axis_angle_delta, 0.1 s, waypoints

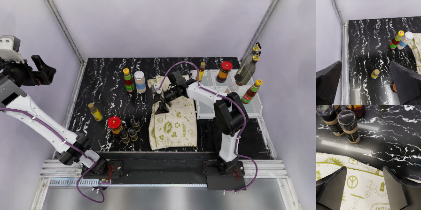R 288 39 129, -23 86 -46, 96 26 0, 66. L 249 439 475, 95 -9 -30, -9 -100 1, 86. Camera -189 13 951, 51 1 -86, 0 -100 -1

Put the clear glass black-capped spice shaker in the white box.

right position: -1.9 2.1 0.7; rotation: 0.16 0.08 0.98 8.1; gripper: 6.5
left position: 0.0 -0.1 0.0; rotation: 0.50 0.29 0.82 0.5
